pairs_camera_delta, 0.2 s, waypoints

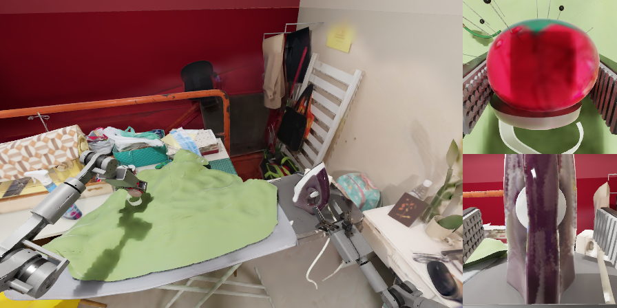R 346 189 824, -37 -76 54, 92 -23 32, 77. L -403 151 942, 6 43 90, 100 4 -8, 58. Base. Camera 724, -1 -82 -58

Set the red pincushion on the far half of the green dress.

R: position x=-3 y=-3 z=+5 rotation rx=-0.2 ry=+0.0 rz=+0.0 grip=-5 | L: position x=+2 y=+3 z=+8 rotation rx=-0.1 ry=+0.0 rz=+0.0 grip=-4 | base forward=+0 left=+0 turn_left=+0.0
